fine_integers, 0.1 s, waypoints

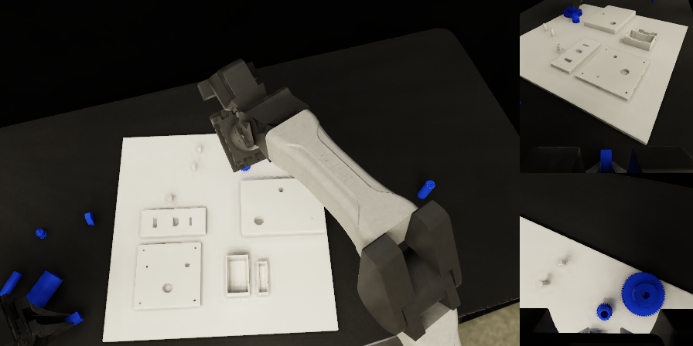R 512 -92 61, 46 8 -88, 17 -99 0, 34. L 332 270 25, 23 -83 -51, -96 -27 0, 10. Camera 146 -5 777, 42 -12 -90, -29 -96 0
51188,-9171,6109,-29972,-2589,-7478,3449,33217,26991,2510,18383,-13857,10511,990

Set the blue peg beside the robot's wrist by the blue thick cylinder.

52381,-9049,3823,-29898,-2538,-7689,3426,33248,26997,2497,18399,-13822,10498,3194
